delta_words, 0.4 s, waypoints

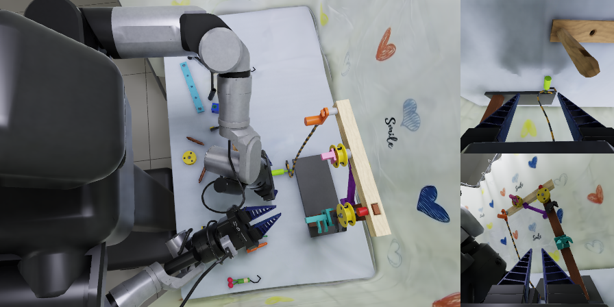R 111 743 58, 81 -45 37, 53 31 -79, 22. L 130 908 177, 41 91 6, -16 1 99, 83. Camera 970, 0 96 27, 100 0 0

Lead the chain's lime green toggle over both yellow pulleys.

R right 0 open 1 L right 9 down 48 away 2 tipaway 1 open 1
